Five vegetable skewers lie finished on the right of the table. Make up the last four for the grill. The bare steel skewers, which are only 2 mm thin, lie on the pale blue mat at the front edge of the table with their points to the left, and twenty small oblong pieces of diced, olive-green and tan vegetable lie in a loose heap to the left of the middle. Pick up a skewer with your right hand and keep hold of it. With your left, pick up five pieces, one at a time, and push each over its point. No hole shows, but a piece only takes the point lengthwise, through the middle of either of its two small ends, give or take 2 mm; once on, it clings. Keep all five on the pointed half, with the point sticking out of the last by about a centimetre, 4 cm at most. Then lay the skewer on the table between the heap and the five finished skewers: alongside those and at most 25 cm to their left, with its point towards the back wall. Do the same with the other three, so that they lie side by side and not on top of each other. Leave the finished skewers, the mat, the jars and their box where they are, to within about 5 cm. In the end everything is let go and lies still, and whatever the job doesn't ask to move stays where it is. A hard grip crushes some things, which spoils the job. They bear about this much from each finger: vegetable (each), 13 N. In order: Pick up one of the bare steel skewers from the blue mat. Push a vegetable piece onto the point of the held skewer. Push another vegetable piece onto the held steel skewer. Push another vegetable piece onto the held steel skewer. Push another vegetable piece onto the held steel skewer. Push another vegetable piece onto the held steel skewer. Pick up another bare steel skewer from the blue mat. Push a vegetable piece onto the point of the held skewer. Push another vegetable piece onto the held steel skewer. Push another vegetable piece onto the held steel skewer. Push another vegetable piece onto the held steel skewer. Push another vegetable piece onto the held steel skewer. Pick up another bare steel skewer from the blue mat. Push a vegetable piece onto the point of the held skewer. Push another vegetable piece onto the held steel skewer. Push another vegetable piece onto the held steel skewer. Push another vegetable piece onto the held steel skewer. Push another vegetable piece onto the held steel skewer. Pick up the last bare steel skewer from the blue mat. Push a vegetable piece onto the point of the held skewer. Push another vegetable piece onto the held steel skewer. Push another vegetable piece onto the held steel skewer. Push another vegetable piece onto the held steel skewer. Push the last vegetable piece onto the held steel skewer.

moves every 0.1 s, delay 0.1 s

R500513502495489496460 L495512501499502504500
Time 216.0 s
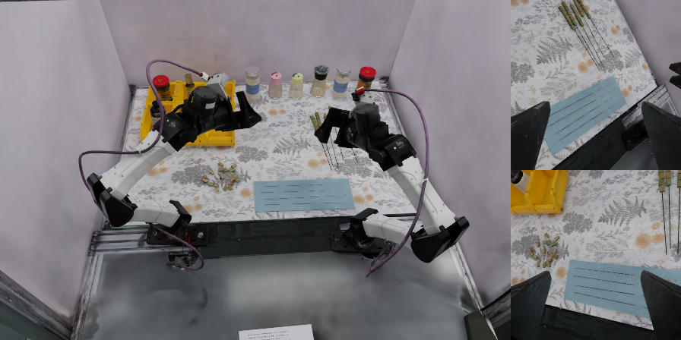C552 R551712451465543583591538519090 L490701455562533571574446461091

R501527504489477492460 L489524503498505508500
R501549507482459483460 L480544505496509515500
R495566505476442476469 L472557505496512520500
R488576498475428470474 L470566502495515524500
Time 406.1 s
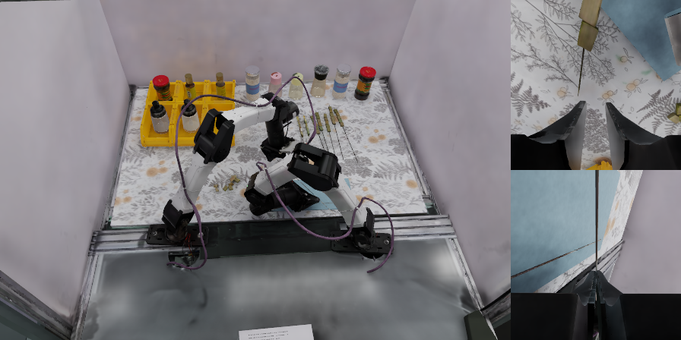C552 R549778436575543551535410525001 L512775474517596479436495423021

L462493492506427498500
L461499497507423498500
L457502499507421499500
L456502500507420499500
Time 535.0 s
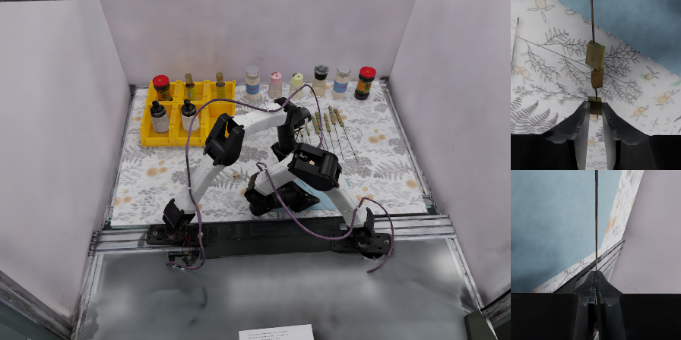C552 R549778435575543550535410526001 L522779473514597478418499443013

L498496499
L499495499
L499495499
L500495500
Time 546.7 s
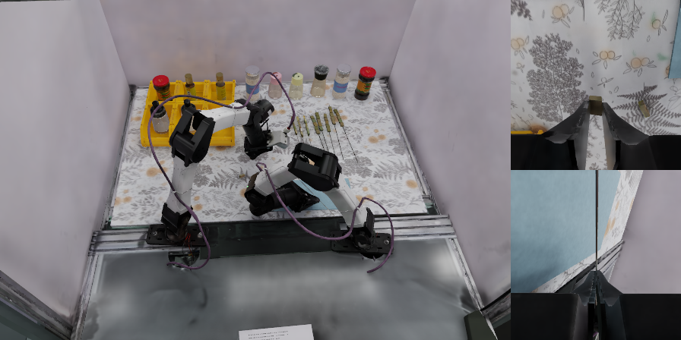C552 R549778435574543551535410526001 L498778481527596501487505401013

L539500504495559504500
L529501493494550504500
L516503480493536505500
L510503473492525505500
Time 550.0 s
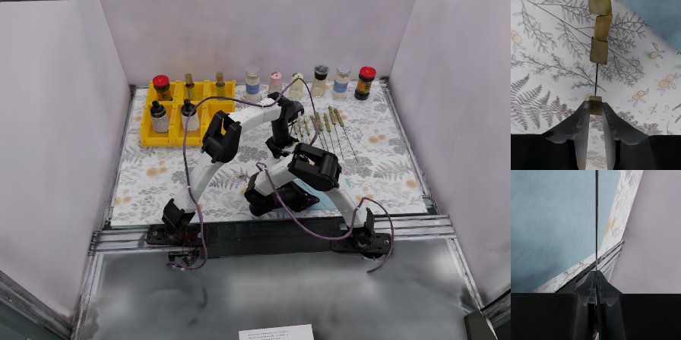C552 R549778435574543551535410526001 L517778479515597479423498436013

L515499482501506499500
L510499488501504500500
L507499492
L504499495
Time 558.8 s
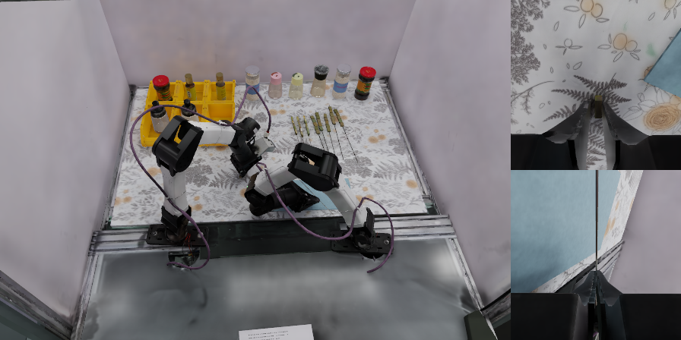C552 R549778435574543551535410526001 L485786467527595515549500413012

hold
hold
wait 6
L503486501500503500500
L505473502500506500500
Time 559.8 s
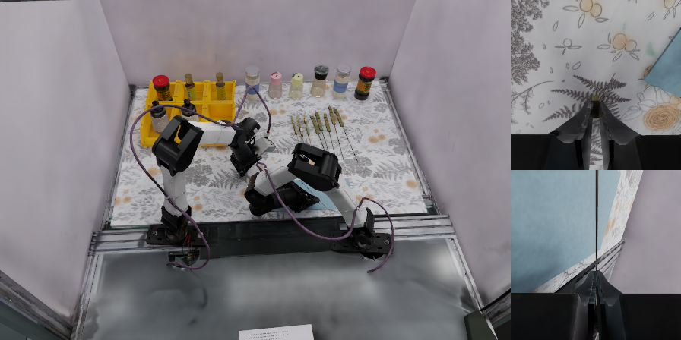C552 R549778435574543551535410526001 L485787467527595515549500413007

L521472513501526498500
L536476523502546496500
L546487528501563496500
L547501526499573497500
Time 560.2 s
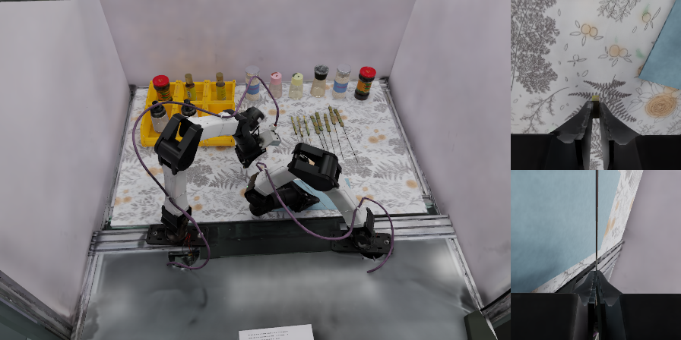C552 R549778435574543551535410526001 L491778472532594510528501404007

L544505521498577498500
L542502519497578497500
L537499510497569497500
L530500500495560498500
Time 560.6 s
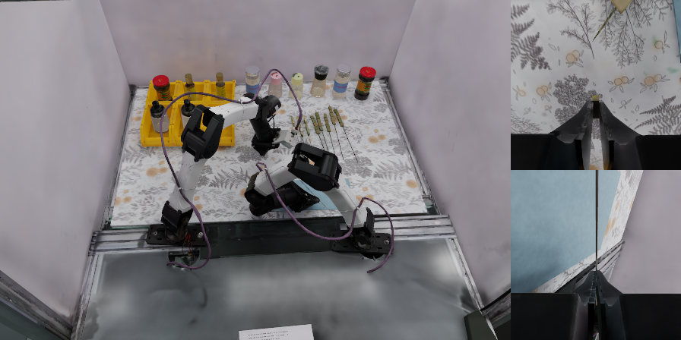C552 R549778435574543551535410526001 L507778485533594489461502408007

L518503483494543500500
L513502474493530501500
L505503475494517502500
L503501483495509501500
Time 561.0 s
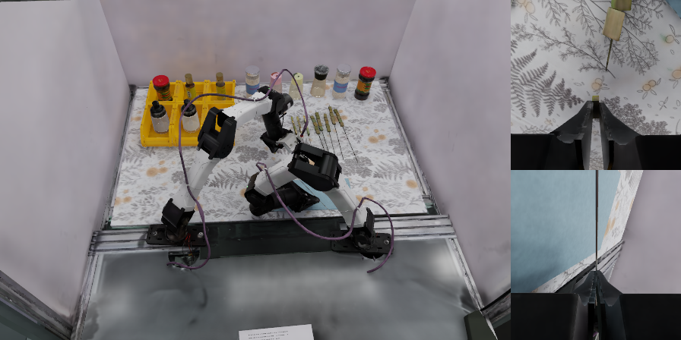C552 R549778435574543551535410526001 L514778485526593475427502431007

L501503492497504500500
L500504495497502500500
L500504497
L500504497
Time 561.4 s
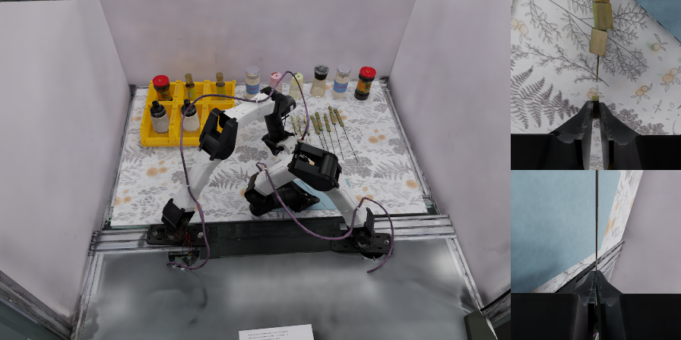C552 R549778435574543551535410526001 L515777482524593472423501436007

L500504497
L500503499
L500501500
hold
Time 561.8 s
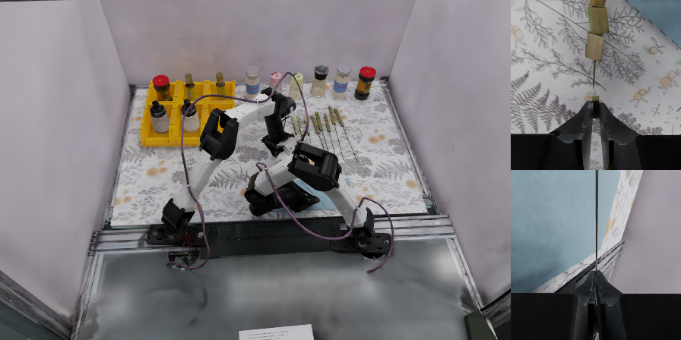C552 R549778435574543551535410526001 L515778481523593470423499436007

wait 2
L502499499500501500500
L504499496
L507500492500503500500
L509501488500504500500
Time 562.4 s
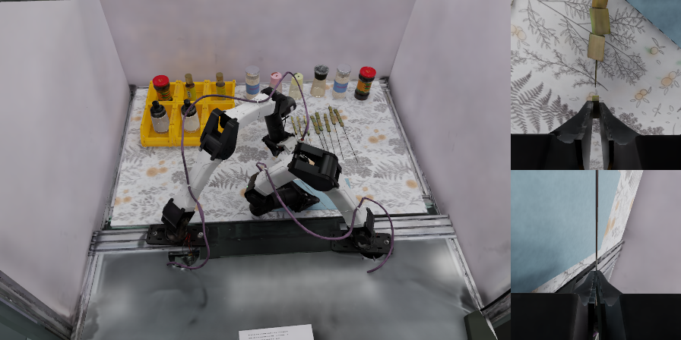C552 R549778435574543551535410526001 L516778481524592470423500437007

L512502484500505500500
L515502480500506500500
L516502479500506500500
L515502479500506500500
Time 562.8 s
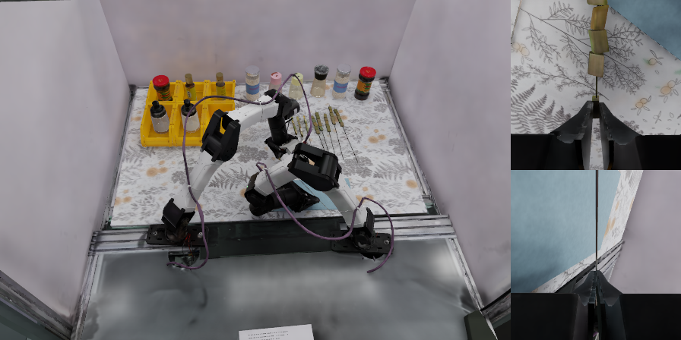C552 R549778435574543551535410526001 L519778478523592469420500440007

L511502485500504500500
L507502490
L504502494
L503502496
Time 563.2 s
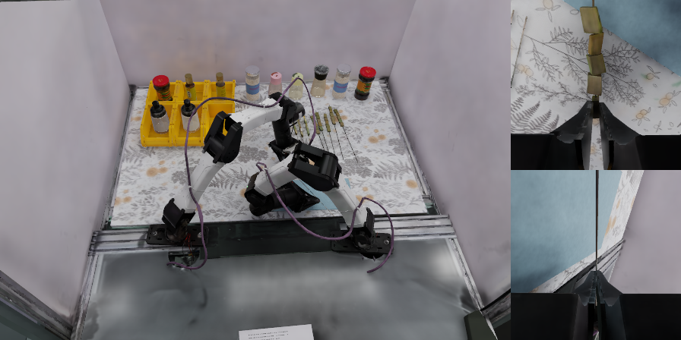C552 R549778435575543550535410526001 L521778474521592468418499443007

L503502496
L503502496
L502502496
L501502497
L500501498
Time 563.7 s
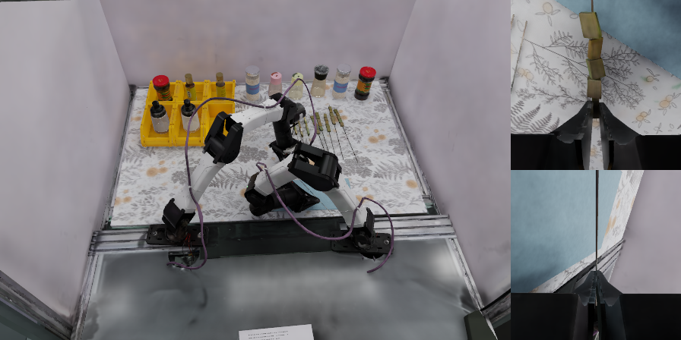C552 R549778435575543550535410526001 L522778474521592468418499443007

hold
L500497500
L500497500
L500497500
L500497500
L500497499
L500497500
L500497499
L500497499
L500497500
L500497500
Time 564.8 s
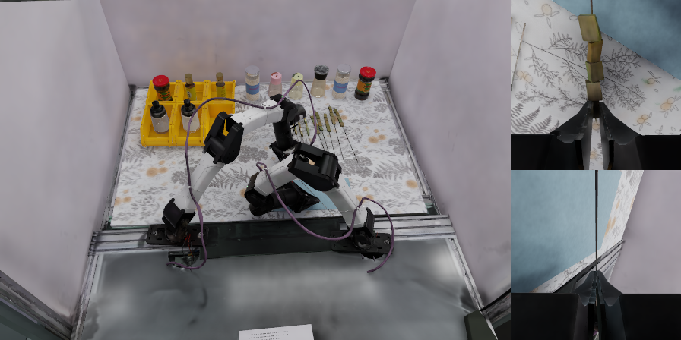C552 R549778435575543551535410526001 L522779473521592468417499444007

L500498500
hold
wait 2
L500499500500500500512
L500499499500500500512
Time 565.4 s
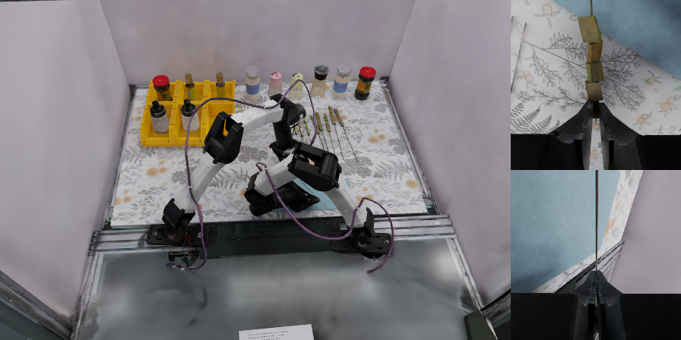C552 R549778435574543551534410526001 L522779474521592468417499444008

L500499500500500500510
hold
R500501498
R500501498
R500501498
L498499503
L496499506500499500500
L493499511500497500500
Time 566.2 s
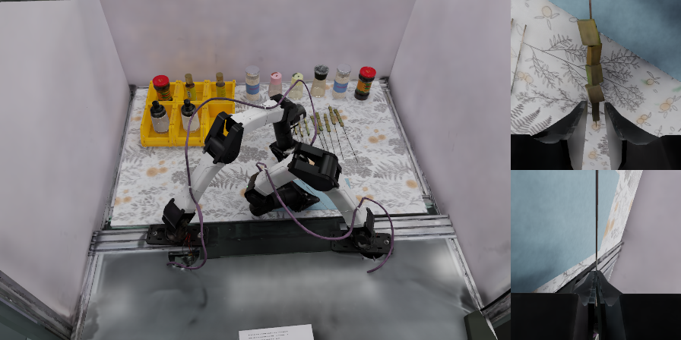C552 R549778435574543552534410526001 L522779473521592468417499444018

L490499516500496500500
L483487527501492500500
L477475537501489500500
L460474528502474501500
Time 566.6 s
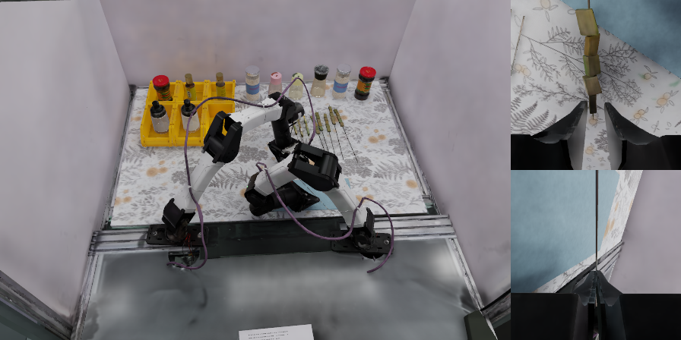C552 R549778435574543552534410525001 L520776476523592469419500441018

L443483511501461503500
L428498490499450506500
L434491491505444504500
R496501512495504507499 L440490499509440503500
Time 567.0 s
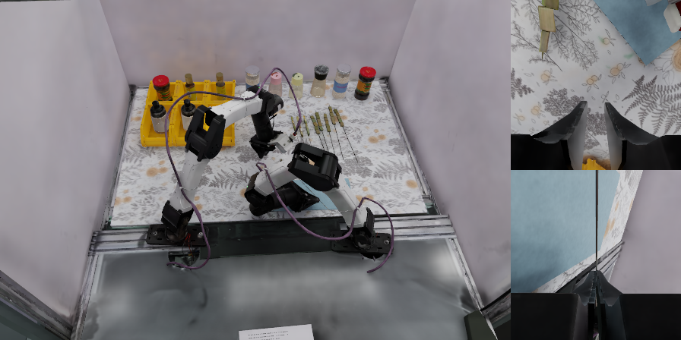C552 R549778435574543551535410525001 L501770473527592473443492418018

R493501526491508514499 L439496503509438504500
R487501543486513525499 L435503503506436506500
R483499555484517533499 L431505502504435507500
R479497560484516538499 L432503501503438507500
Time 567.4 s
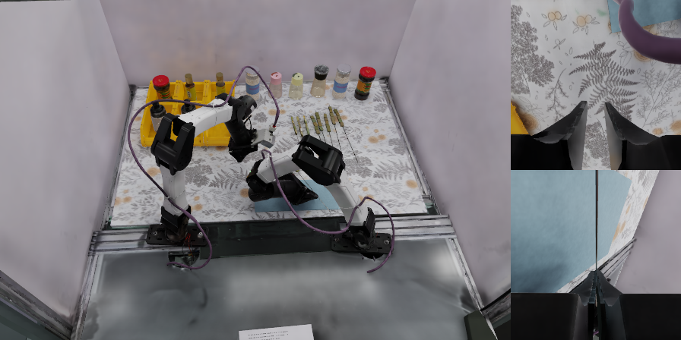C552 R548780440575551542544414527001 L484766467533594491488495401018

R476498560484514539499 L433502499502440507500
R475501558486512540499 L445503501502450507500
R474501558488512541499 L455505502501459507500
R474503558490511540499 L472507506501474506500
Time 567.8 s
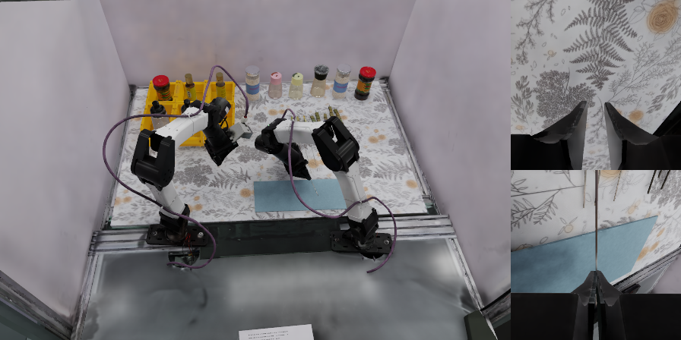C552 R544779459557580517577440522001 L464763463528596509542496410018

R473506558492510538499 L482510508501484505500
R473512557494506529499 L489510509501491505500
R472514556496502522499 L491510509501494504500
R473514549498498514499 L492508510502495504500
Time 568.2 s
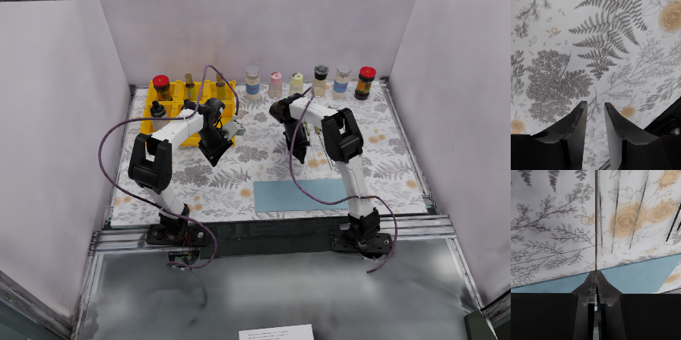C552 R539779476528596503596472509001 L460763462524596513559496419018

R479514540498496508499 L492508510502496504500
R490513524498496504499 L493508509502497504500
R497513514499497502499 L495507508501498503500
R502513506499497501499 L498505505
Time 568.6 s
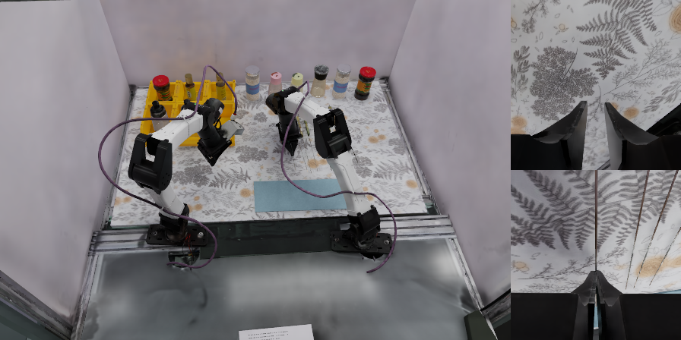C552 R531784490517598502598483509001 L458764463521596516561499421018

R502514506 L499504503
R502513506
R502512507
R501510507501498502499
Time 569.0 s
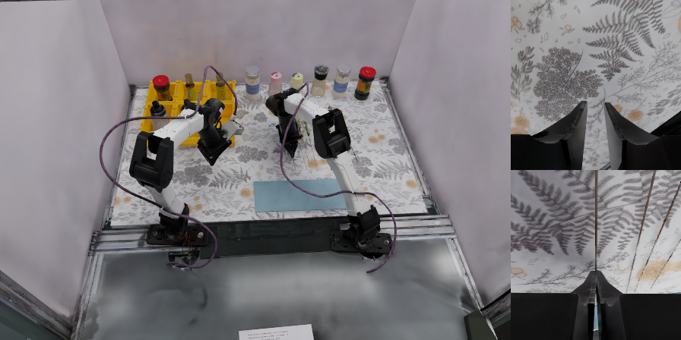C552 R531786490518598500598482509001 L457765464519597516562500422018

R501509507501498502499
R502509507501498502499
R502508507501498502499
R502507506
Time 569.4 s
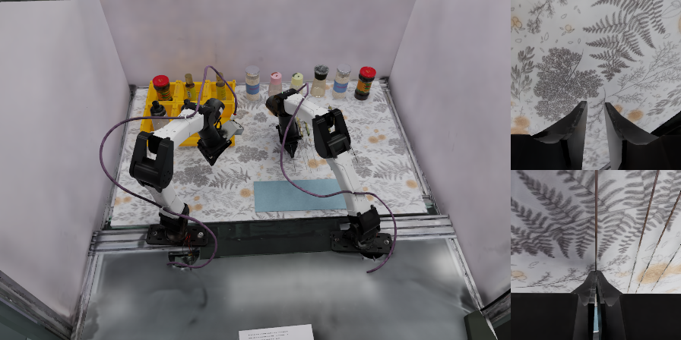C552 R531787490517598501598483510001 L457765464519597516562500422018

R501505505
R500503502
R500502500
hold
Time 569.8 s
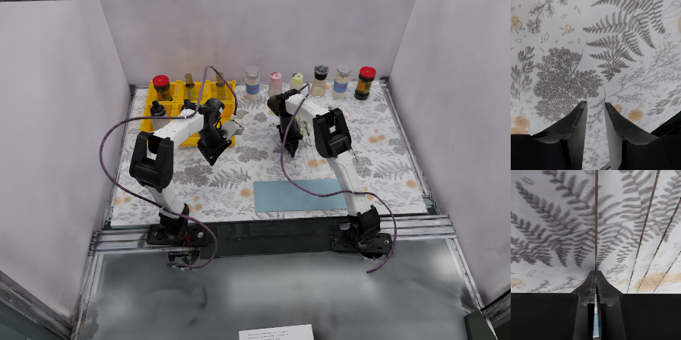C552 R531788492516599502598484511001 L457765464519597516562500422018

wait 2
R499501499500500500521
R499500499500500500521
R499487500501500500519
R495475499502500502500
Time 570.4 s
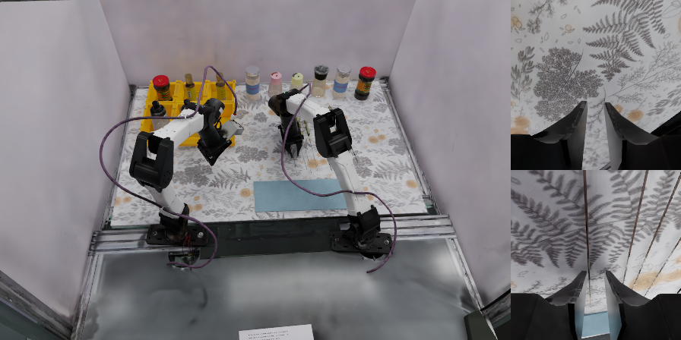C552 R533788492518598502598482512019 L457765464519597516562500422018

R500461506518497506500
R505447513534495510500
R512436520550493514500
R510425537564493518500
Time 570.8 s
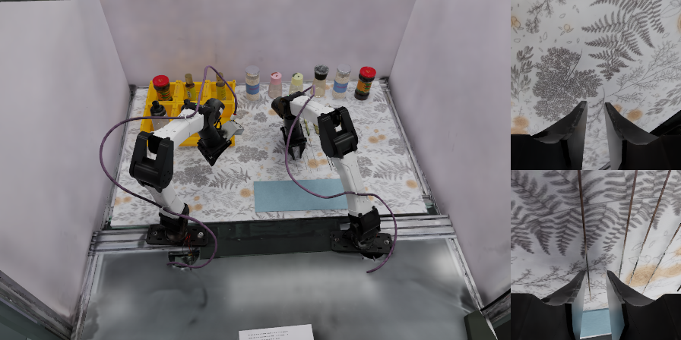C552 R536785487514599508598485513021 L457765464520597515562500422018

R507424554573494520500
R507429560575496520500
R505436558566499517500
R502437554559500516500
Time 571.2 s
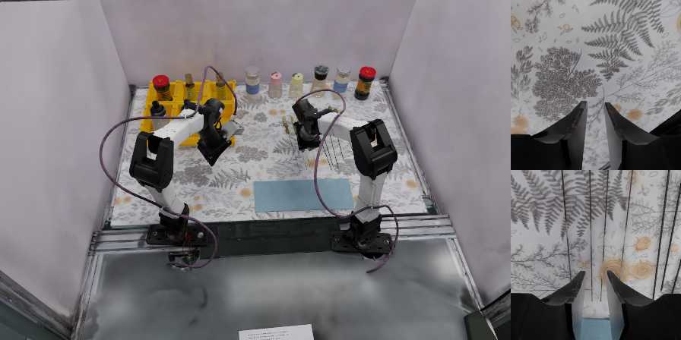C552 R543774489496583556599494515021 L457765464520597515562500422018

R497440546545501512500
R495444537533502510500
R494449530524502507500
R496457521518502506500
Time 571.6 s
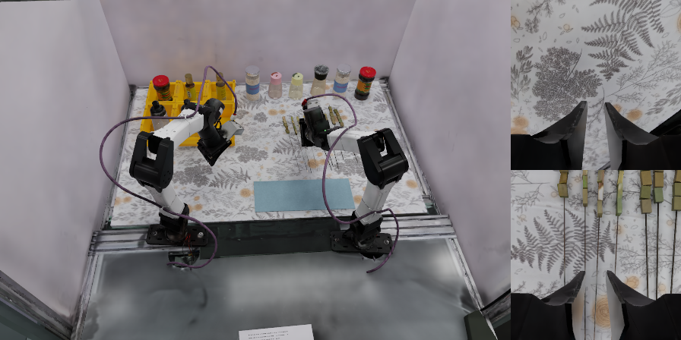C552 R543769498489561579599498516021 L457765464520597515562500422018

R499464515514503504500
R500468512512503504500
R501472509510503503500
R500480507507502503500
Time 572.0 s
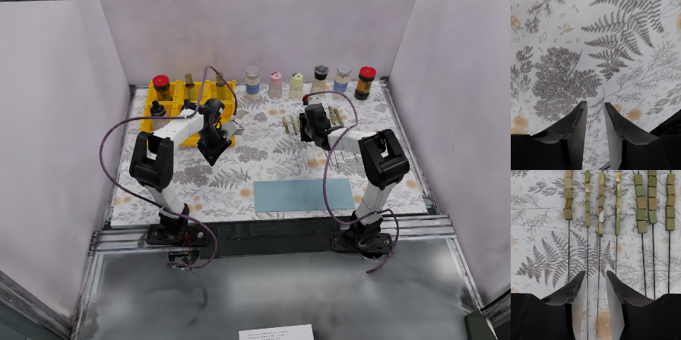C552 R542763501488553584599499515021 L457765464520597515562500422018

R500490504503501501500
R500499501
hold
hold
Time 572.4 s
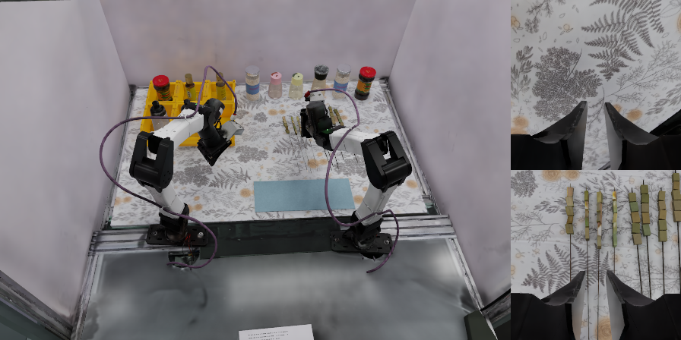C552 R542759502488548587599500514021 L457765464520597515562500422018

hold
hold
hold
hold
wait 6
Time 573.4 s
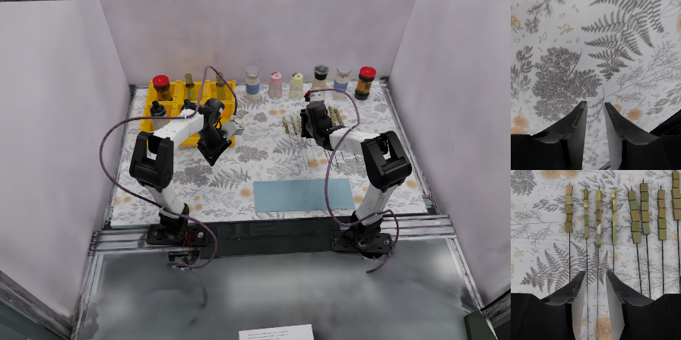C552 R543759502488549587599500514021 L457765464520597515562500422018

hold
hold
hold
hold
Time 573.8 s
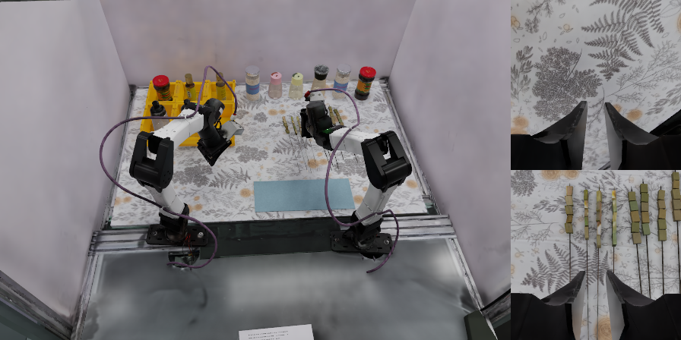C552 R543759502488548587599500514021 L457765464520597515562500422018

hold
hold
hold
hold
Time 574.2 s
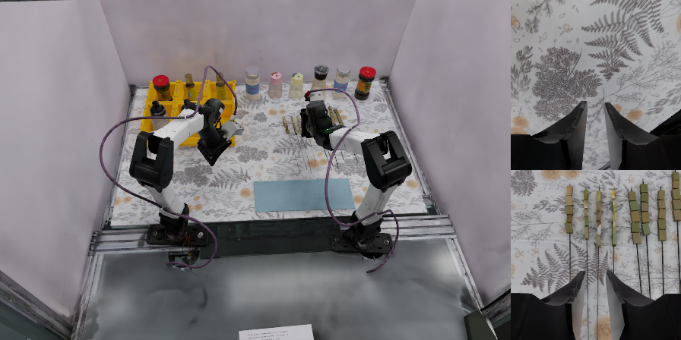C552 R543759502488548587599500514021 L457765464520597515562500422018

done
